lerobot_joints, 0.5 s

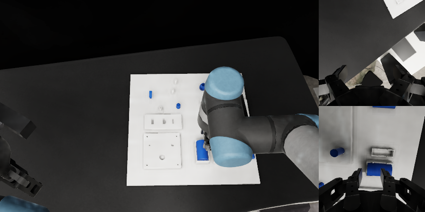R joints -189 -85 130 -135 -90 88, 429 -182 78, 0 0 -100, -99 11 0, 36. L joints -204 -117 116 -90 -91 18, 330 249 317, 0 -2 -100, -66 -75 1, 85. Camera 116 16 900, 47 -9 -88, -20 -98 0
{"right_j1.pos": -189.0, "right_j2.pos": -85.4, "right_j3.pos": 130.1, "right_j4.pos": -134.8, "right_j5.pos": -90.0, "right_j6.pos": 87.6, "right_grip.pos": 43, "left_j1.pos": -203.7, "left_j2.pos": -116.7, "left_j3.pos": 115.9, "left_j4.pos": -89.8, "left_j5.pos": -90.9, "left_j6.pos": 18.1, "left_grip.pos": 100}

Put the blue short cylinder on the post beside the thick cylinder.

{"right_j1.pos": -192.7, "right_j2.pos": -78.8, "right_j3.pos": 121.3, "right_j4.pos": -132.4, "right_j5.pos": -90.0, "right_j6.pos": 61.2, "right_grip.pos": 43, "left_j1.pos": -203.7, "left_j2.pos": -116.7, "left_j3.pos": 115.9, "left_j4.pos": -89.8, "left_j5.pos": -90.9, "left_j6.pos": 18.1, "left_grip.pos": 100}
